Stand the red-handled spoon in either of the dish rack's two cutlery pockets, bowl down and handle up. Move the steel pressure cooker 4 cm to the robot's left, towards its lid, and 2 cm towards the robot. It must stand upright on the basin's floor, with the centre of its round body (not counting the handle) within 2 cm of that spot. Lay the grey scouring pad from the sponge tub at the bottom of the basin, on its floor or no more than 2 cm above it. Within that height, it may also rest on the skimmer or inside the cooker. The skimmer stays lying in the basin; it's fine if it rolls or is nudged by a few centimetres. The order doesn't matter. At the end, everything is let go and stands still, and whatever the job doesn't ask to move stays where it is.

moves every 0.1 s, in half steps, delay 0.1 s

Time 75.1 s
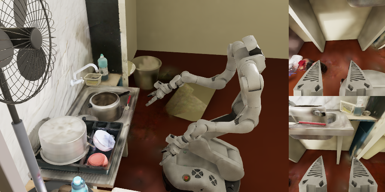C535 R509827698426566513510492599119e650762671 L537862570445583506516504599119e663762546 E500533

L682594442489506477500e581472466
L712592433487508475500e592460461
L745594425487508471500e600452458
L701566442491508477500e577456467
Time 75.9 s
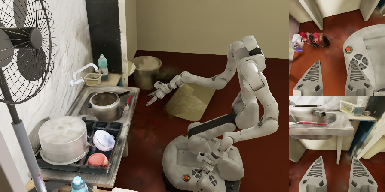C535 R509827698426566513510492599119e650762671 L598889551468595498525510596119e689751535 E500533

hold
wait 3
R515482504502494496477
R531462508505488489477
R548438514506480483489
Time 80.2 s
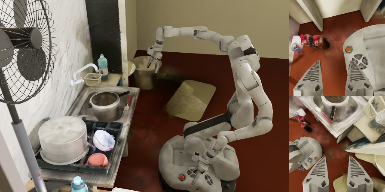C535 R521770739475597493433487573093e615696742 L589889552468595498525510596119e680751536 E500533

B522502502
B522502503
B522503503
B522503502
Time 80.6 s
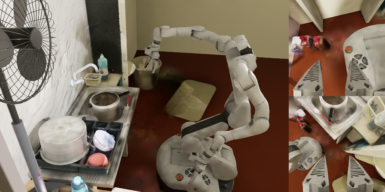C535 R515770739475597493433487573093e609696742 L584889552468595498525510596119e676751537 E500533

B522503502
B522503502
B522502502
B522502502
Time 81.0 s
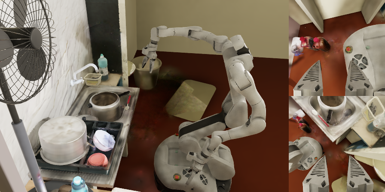C535 R510770739475597493433487573093e604696742 L579889552468595498524510596119e671751537 E500533

B522502502
B522502502
B522503503
B522503503
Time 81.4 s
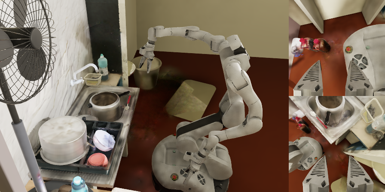C535 R504770739475597493432487573093e598696743 L575889553468595498524510597119e666751538 E500533

B522503502
B522503502
B522503502
B522502502
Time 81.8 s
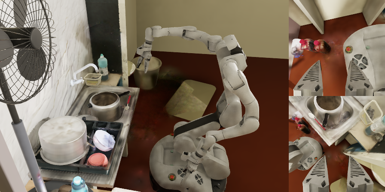C535 R499770739475597493432487572093e593696743 L570889553468595498523510597119e662751538 E500533

B522502502
B522502502
B522502503
B522503503
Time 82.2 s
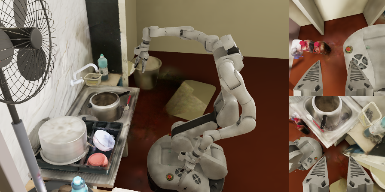C535 R493770739475597493432487572093e587696743 L565889553468595498523510597119e657751539 E500533

B522503502
B522503502
B522503502
B522502502
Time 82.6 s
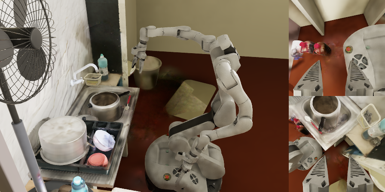C535 R487770738475597493431487572093e581696743 L560889553468595498523510597119e652751539 E500533

B522502502
B522502502
B522503503
B522503503
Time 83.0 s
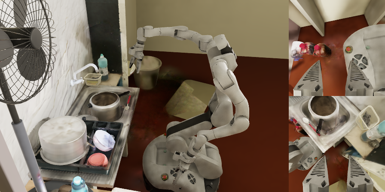C535 R482770738475597493431487572093e576696744 L556889553468595497522510597119e647751540 E500533

B522503502
B522503502
B522502502
B522502502
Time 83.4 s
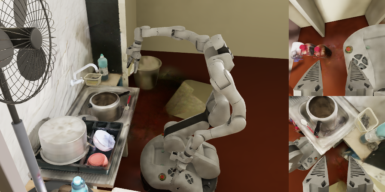C535 R477770738475597493431487571093e570696744 L551889553468595497522510597119e643751540 E500533

B522502503
B522502503
B522503502
B523503502
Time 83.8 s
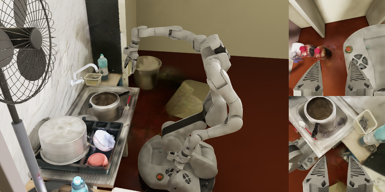C535 R471770738475597493431487571093e565696744 L546889553468595497521510597119e638751541 E500533

B523503502
B523503502
B522502502
B522502502
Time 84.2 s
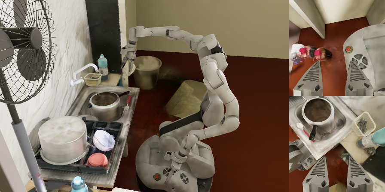C535 R465770738475597492430487571093e559696744 L541889553468595497521510597119e633751541 E500533

B522502503
B522502503
B522503502
B522503502
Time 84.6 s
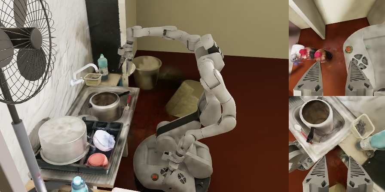C535 R459770737475597492430487570093e553696744 L536889553468595497521510597119e628751542 E500533

B522503502
B522503502
B522502502
B522502503
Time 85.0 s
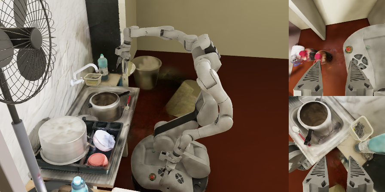C535 R454770737475597492430487570093e548696744 L532889553468595497520510597119e624751542 E500533

B522502502
B522502502
B522503502
B522503503
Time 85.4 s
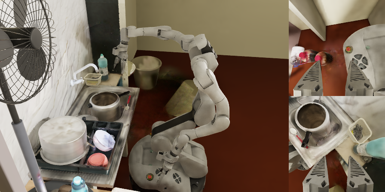C535 R448770737475597492429487570093e542696744 L526889554468595497520510597119e618751543 E500533

B522503503
B522503502
B522502502
B522502502
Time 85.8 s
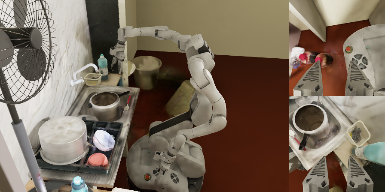C535 R443770736475597492429487569093e537696744 L522889553468595497519510598119e614751543 E500533

B522502502
B522502502
B522503502
B522503502
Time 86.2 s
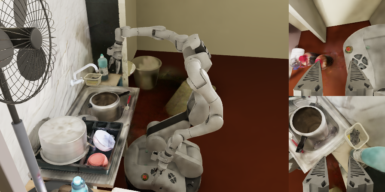C535 R438770736475597492429487569093e532696744 L517889553468595496519510598119e610751543 E500533

B522503503
B523503503
B523502502
B523502502
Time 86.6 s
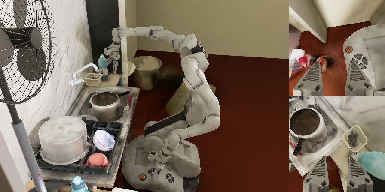C535 R432770736475597492429487569093e526696744 L513889553468595496519510598119e605751543 E500533

B522502502
B522502502
B522503502
B522503503
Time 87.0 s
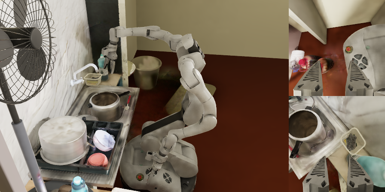C535 R427770735475597492428487569093e520696744 L508889553468595496518510598119e600751544 E500533

B522503503
B522502502
B522502502
B522502502
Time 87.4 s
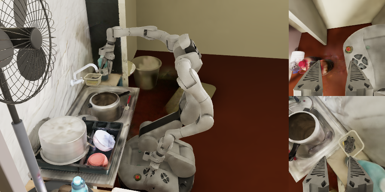C535 R421770735475597492428487568093e515696744 L503889553468595496518510598119e595751544 E500533

B522502502
B522503503
B522503503
B522503502
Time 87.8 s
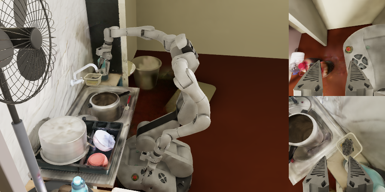C535 R416770734475597492428487568093e509696744 L498889553468595496517510598119e591751544 E500533

B522502502
B522502502
B522502502
B522502502
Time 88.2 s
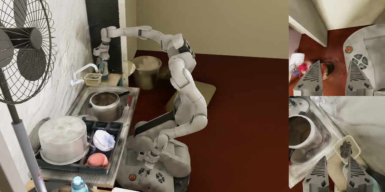C535 R410770734475597491428487568093e504696744 L494889553468595496517510598119e586751545 E500533

B522503503
B522503503
B523503502
B523502502
